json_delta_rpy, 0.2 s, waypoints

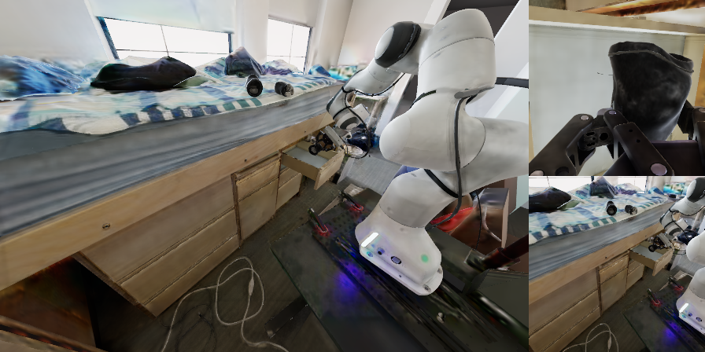R 594 -368 -381, 52 22 -83, 79 25 56, 49. Camera -48 488 111, 66 -46 -59, -54 -84 4

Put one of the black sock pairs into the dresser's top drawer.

{"arm": {"position": {"x": 33.9, "y": -13.6, "z": -61.9}, "rotation": {"roll": -0.2, "pitch": -0.1, "yaw": -0.3}, "grip": 0.12}}
